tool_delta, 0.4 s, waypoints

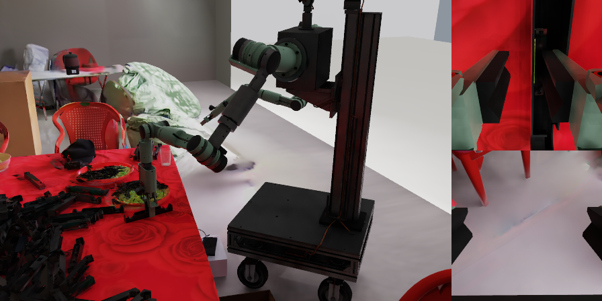R -127 777 2624, -69 66 30, 39 -1 92, 75. L -300 846 1619, 0 100 1, -53 0 85, 24. Base. Camera 874, 0 34 94, 100 0 0

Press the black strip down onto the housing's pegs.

R500500500500500500500 L497499495500500501501 B500500500
